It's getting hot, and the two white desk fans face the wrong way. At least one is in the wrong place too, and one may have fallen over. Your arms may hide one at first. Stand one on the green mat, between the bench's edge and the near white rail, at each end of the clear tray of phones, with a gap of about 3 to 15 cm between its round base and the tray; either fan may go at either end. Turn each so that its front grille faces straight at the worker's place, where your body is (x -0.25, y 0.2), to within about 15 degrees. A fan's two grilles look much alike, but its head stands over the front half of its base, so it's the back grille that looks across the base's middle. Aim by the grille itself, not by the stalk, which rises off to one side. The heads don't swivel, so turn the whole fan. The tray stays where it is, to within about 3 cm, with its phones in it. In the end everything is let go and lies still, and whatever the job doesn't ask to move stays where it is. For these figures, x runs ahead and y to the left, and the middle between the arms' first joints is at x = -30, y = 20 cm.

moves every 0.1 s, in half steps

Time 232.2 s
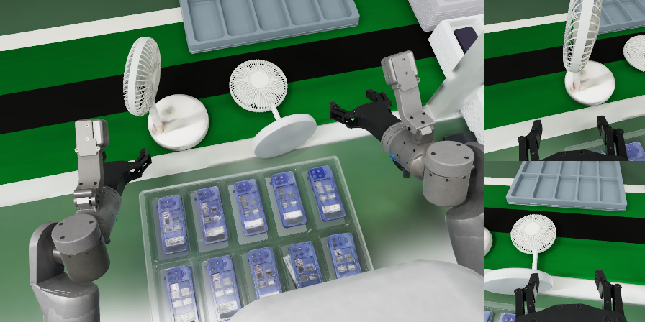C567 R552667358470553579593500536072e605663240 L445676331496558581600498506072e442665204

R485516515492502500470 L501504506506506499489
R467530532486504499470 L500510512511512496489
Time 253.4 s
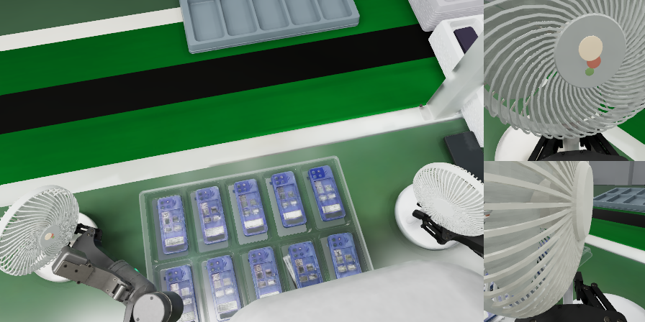C567 R588695312414507551551510585018e644626233 L412694297419515557554479582019e459662183

R505520503 L506514501
R504520501 L506514501
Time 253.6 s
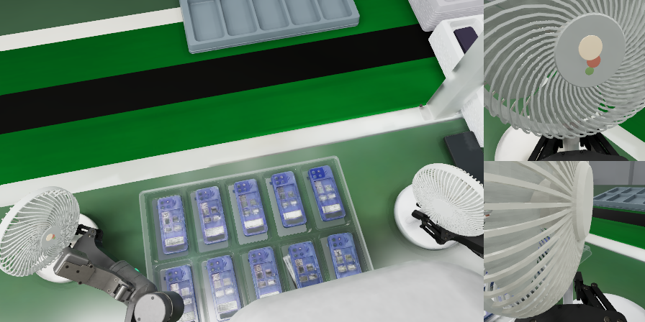C567 R588697312414507551551510585018e643628233 L412696297419514557553479582019e459662183

R502518498 L506512501
R502518498 L505510503
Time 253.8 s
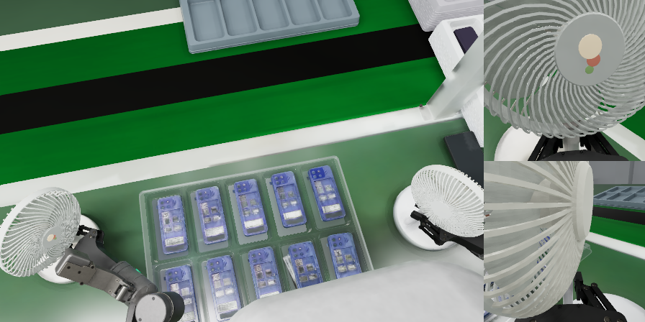C567 R588698312414507551551510585018e643630233 L412697297419514557553479582019e459663183

R502518498 L505510503
R502516498 L506512501
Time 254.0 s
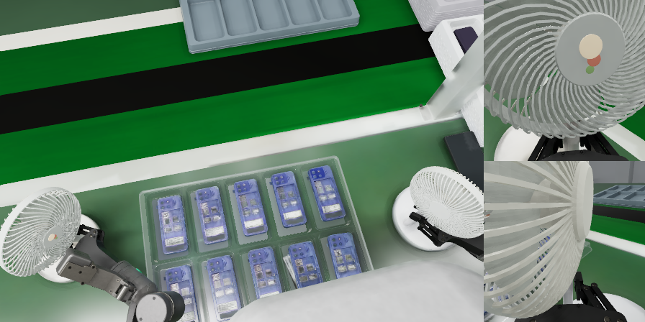C567 R588700312414507551551510585018e642631233 L412697297419513557554478582019e459663184

R502510500 L506510499
R502506500 L506510499
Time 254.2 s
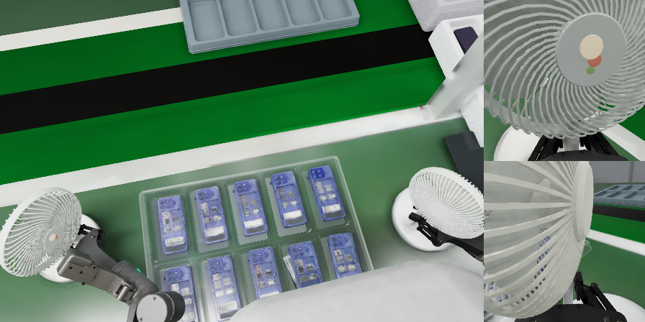C567 R588700312414507551552510585018e642632233 L412697298419513557554478581019e459663184

R502504500 L504508499
R502504498 L504508499
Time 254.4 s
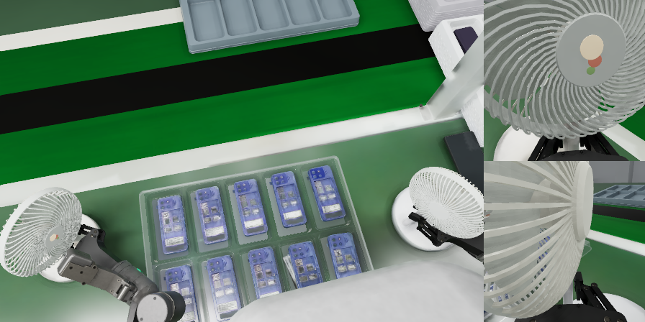C567 R588700312414507551552510585018e641632233 L412697298419513557554478581019e459663184

R502504498 L504508499
R502504498 L504508499
L505508497
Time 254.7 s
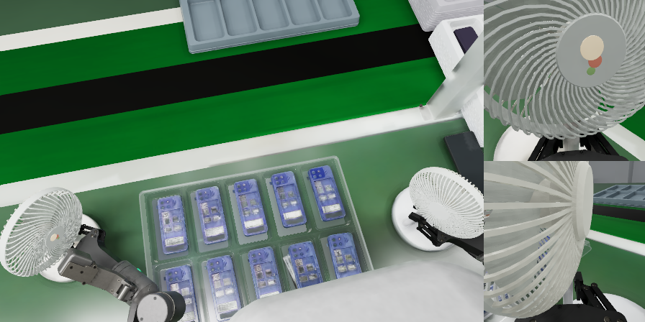C567 R588700312414506551552510585018e641632233 L413697298419513557554478581019e459663184

L503508496
L502506498
L502506498
L502506498
L500506498
L500504498
L500504498
L500504498
L500504498
L500504498
L500504498
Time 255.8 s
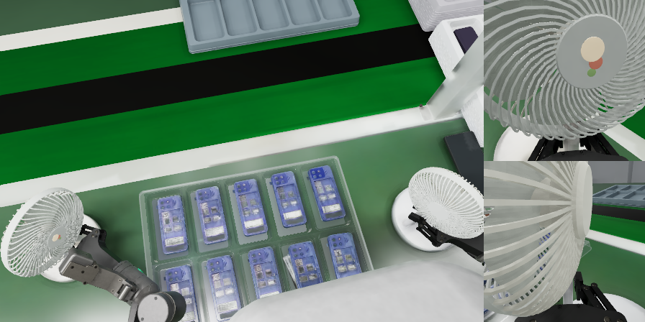C567 R588700312415506552552510585018e641632233 L413698298419513557554479581019e460663184

R502500500498500498528 L500504498498498500527
R502500500498500498528 L500504498498498500527
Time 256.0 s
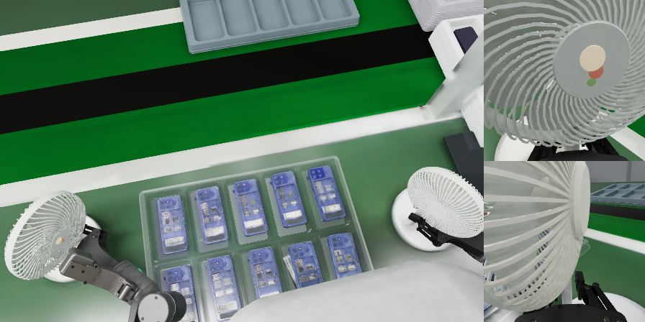C567 R589701312415507552553511584031e641632233 L413698298419514557554479582030e460663184

R498498498500498500522 L500502498500500500522
R494496499502498502505 L502500500500500500506
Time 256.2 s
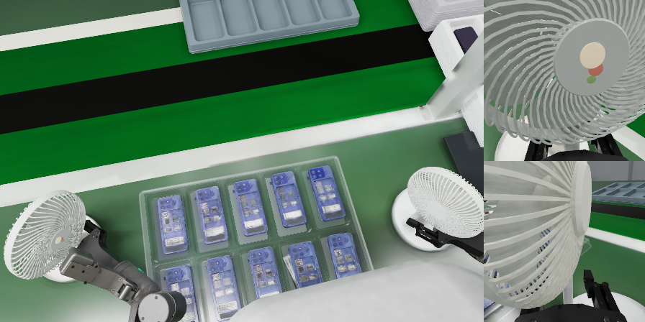C567 R589701311415508551552511585044e642631233 L413698298419514557554479582043e460663184

R497496504
hold
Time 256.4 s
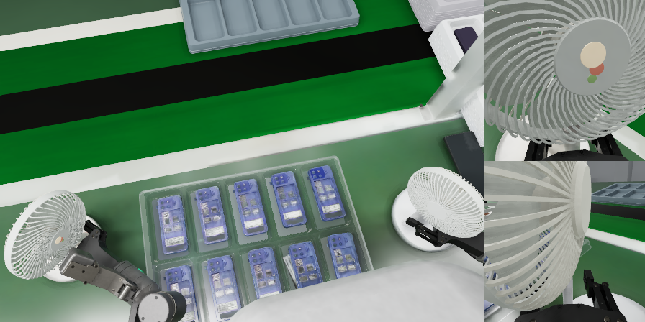C567 R589701312415507552552511585044e641632233 L413698297419514557553479582044e460663184

hold
R519498490500498500518 L524490483500500500517
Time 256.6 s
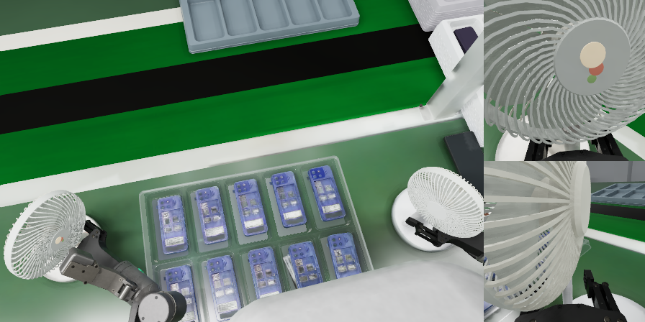C567 R589700311414506551552511585047e641632233 L413698297419514556553480582047e460663184

R539500479500498500518 L548482467500500500517
R545504481500500498511 L552488466500500498511
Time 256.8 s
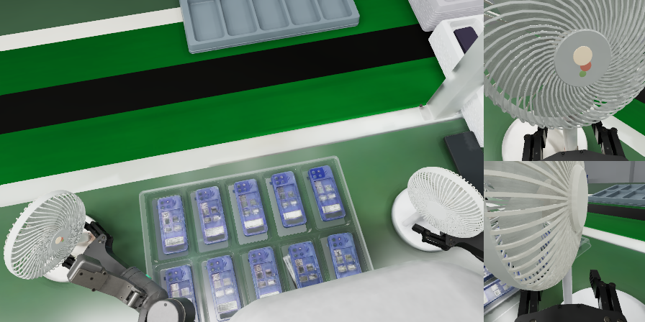C567 R593700309414506551551511585061e642631233 L418696294419513556553480582059e462662181

R555510491501504494500 L552486466
R567516500502506490500 L555482462
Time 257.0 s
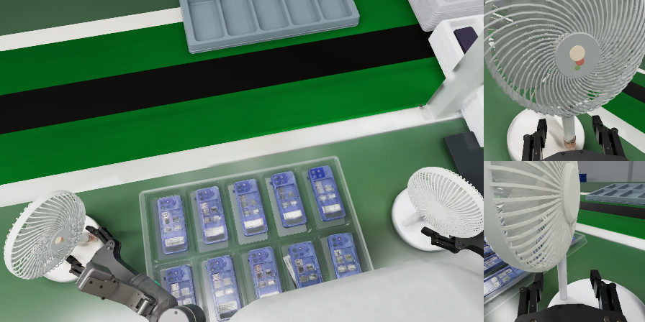C567 R599701308415508552552509585061e642632233 L423694290418513556553479582060e465660178

R565516503504506493500 L550486465
R548504532506510489500 L526496481e529488479
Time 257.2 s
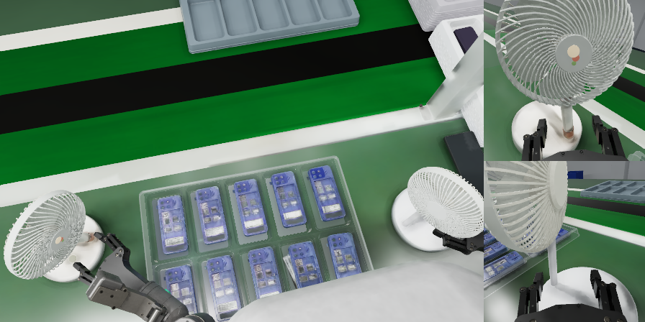C567 R605703309416510554555506584061e641632233 L428693288419514557554479582060e467659175

R539496559507512485500 L509500494e520494490
R529488557507508487500 L499500496
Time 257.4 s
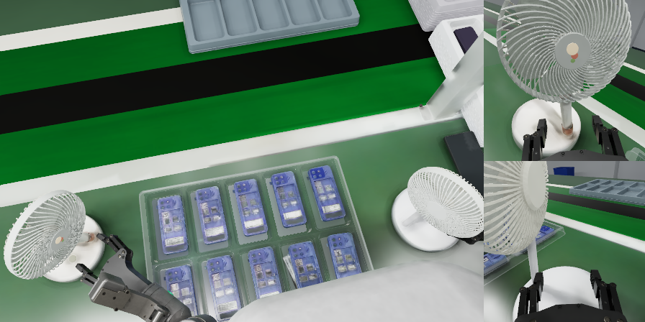C567 R608702315419513558558501581061e642631235 L428693287419514557553479582060e469658175

R515474554502506490500
R506464552499504494500
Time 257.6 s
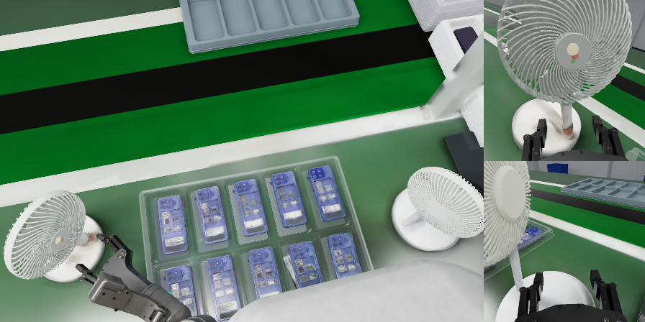C567 R610699321421515560560499580061e643629236 L428693287419514556553479582060e469658175

R499460547499502496500e514472509
R499478526
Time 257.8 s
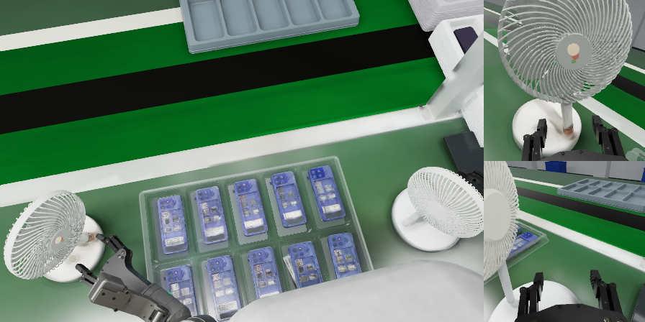C567 R610696325422516560561499579061e645626237 L428693287419514556553479582060e469658175

R497476516
R493476513
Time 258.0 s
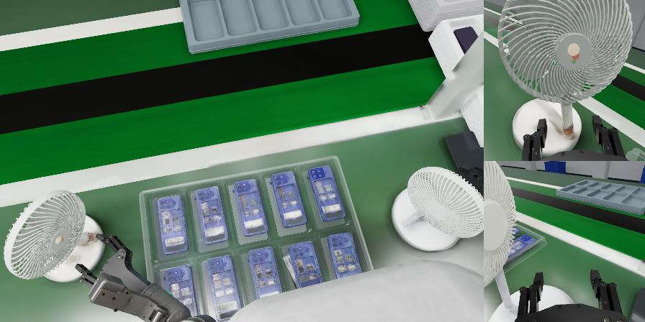C567 R609694327422517561561499579061e646624237 L428693287419514556553479582060e469658175

R491472514
R492478511498500502500
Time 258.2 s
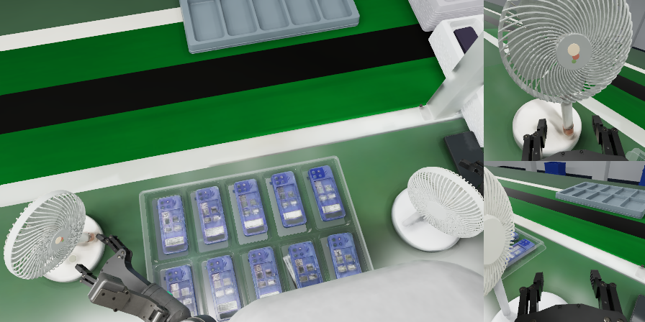C567 R608691328422517561561499579061e646622238 L428693287419514556553479582060e469658175

R494484507
R497488505
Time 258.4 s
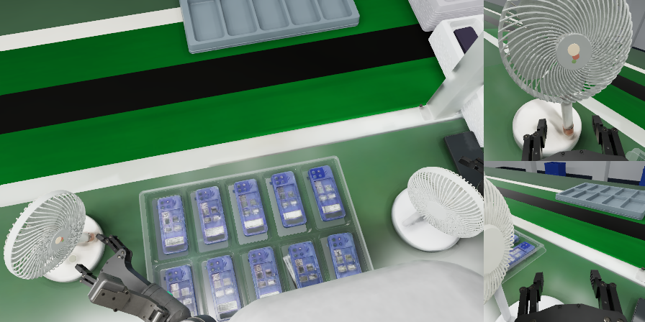C567 R608690329422517560561500579061e647620238 L428693287419514556553479582060e469658175

R496488507
R496486507
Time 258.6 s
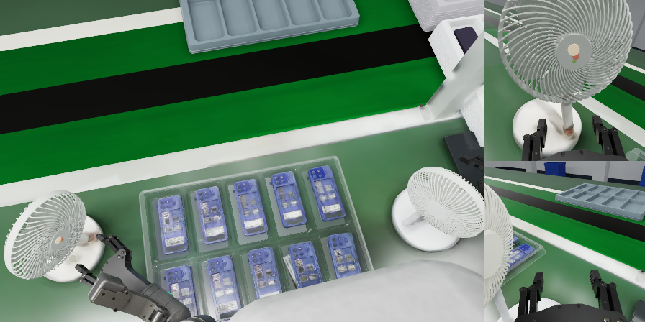C567 R608688330422517560561500579061e647619239 L428693287419514556553479582060e469658175

R494486507498502500500
R497490505
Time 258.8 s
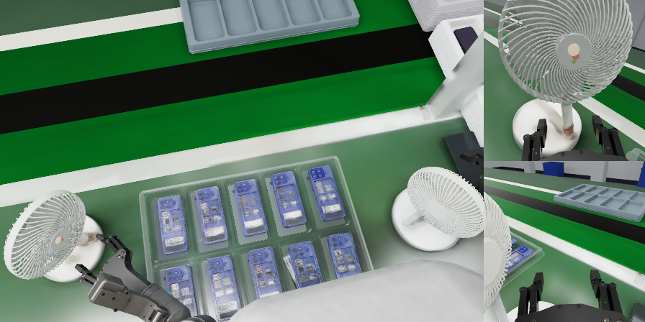C567 R607687331423517561562500578061e648617239 L428693287419514556553479582060e469658175

R498496500
hold
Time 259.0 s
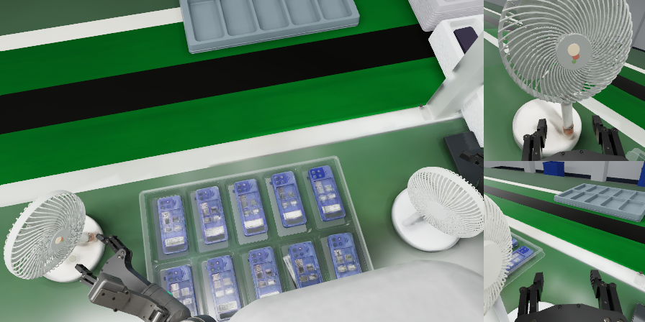C567 R607687331423517561562500579061e648617239 L428693287419514556553479582060e469658175

hold
hold
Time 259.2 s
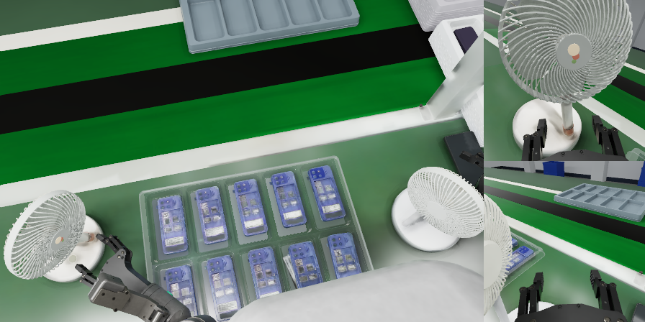C567 R607687331423517561562500578061e648617239 L428693287419514556553479582060e469658175

hold
hold
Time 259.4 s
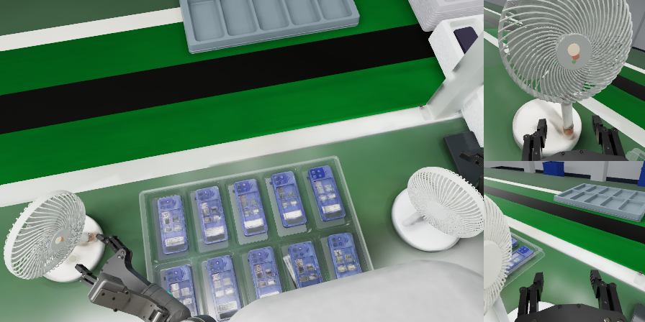C567 R607687331423517561562500578061e648617239 L428693287419514556553479582060e469658175

hold
hold
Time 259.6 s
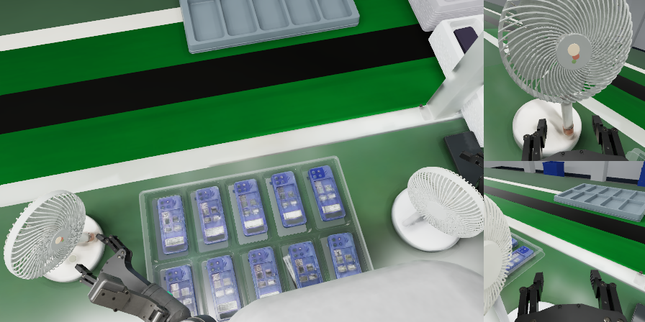C567 R607687331423517561562500578061e648617239 L428693287419514556553479582060e469658175

hold
hold
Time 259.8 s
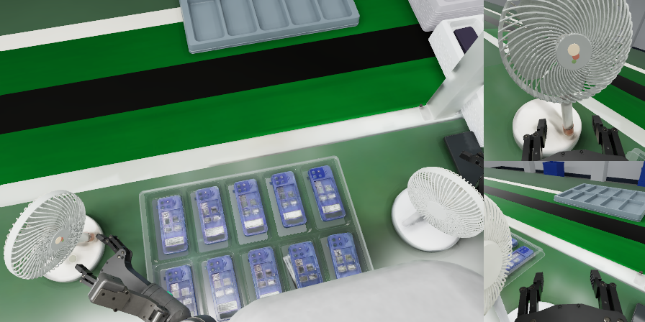C567 R607687331423517561562500578061e648617239 L428693287419514556553479582060e469658175

hold
hold
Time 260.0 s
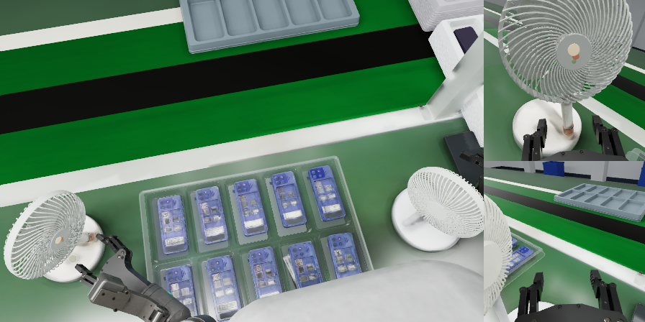C567 R607687331423517561562500578061e648617239 L428693287419514556553479582060e469658175

hold
hold
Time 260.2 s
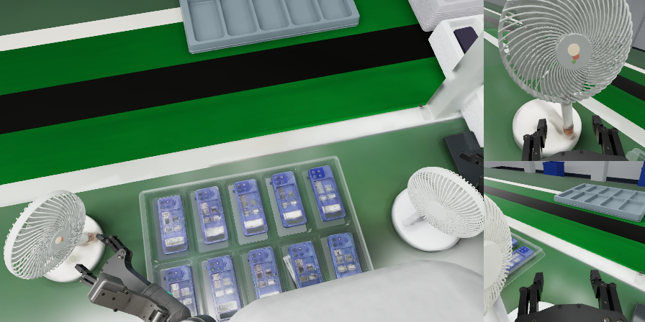C567 R607687331423517561562500578061e648617239 L428693287419514556553479582060e469658175

done
